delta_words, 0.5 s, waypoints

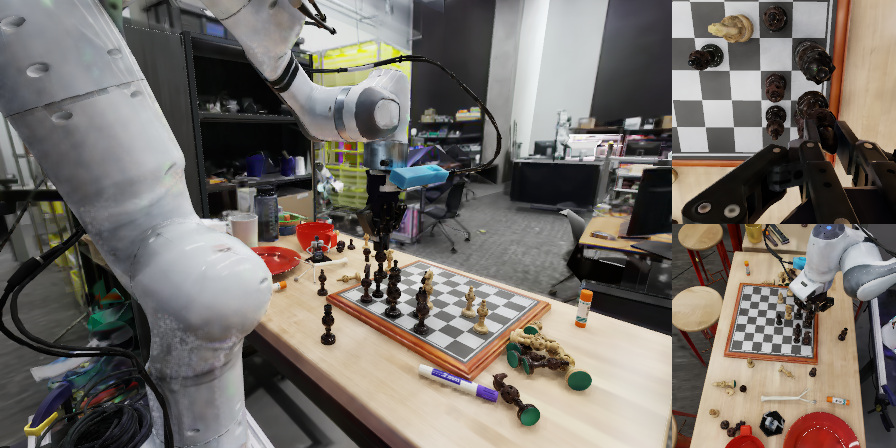R 97 229 681, 0 100 0, -77 0 -64, 14. Camera 399, 0 26 97, 100 0 0

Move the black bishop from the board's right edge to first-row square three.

R down 69 tipaway 0 close 14
